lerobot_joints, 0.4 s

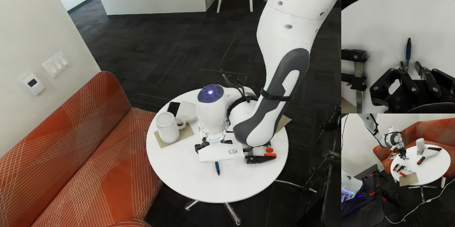R joints 5 50 12 -113 -27 161 93, 536 191 12, -1 0 -100, 82 57 -1, 38. Camera 364 535 703, 49 -50 -72, -83 -53 -19
{"j1.pos": 5.1, "j2.pos": 49.6, "j3.pos": 11.7, "j4.pos": -113.0, "j5.pos": -27.3, "j6.pos": 160.7, "j7.pos": 93.0, "grip.pos": 43}

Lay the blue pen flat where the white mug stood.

{"j1.pos": 4.9, "j2.pos": 48.9, "j3.pos": 11.5, "j4.pos": -114.1, "j5.pos": -27.3, "j6.pos": 161.1, "j7.pos": 93.3, "grip.pos": 0}
